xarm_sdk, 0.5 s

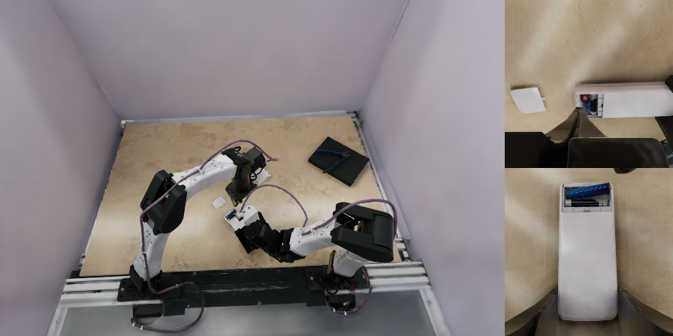R 165 -20 19, 62 51 -60, 63 -77 0, 54. L 269 18 60, 4 -4 -100, -80 -61 -1, 0. Camera -182 -33 945, 56 -1 -83, -5 -100 -2
right.set_servo_cartesian([165.1, -19.9, 18.8, 179.8, -53.3, 39.5])
right.set_gripper_position(482)
left.set_servo_cartesian([269.4, 17.7, 59.8, -179.5, -3.3, -52.8])
left.set_gripper_position(0)

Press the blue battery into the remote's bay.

right.set_servo_cartesian([160.4, -24.6, 12.1, 179.1, -51.5, 40.5])
right.set_gripper_position(124)
left.set_servo_cartesian([263.1, 19.2, 53.7, -179.5, -0.7, -52.1])
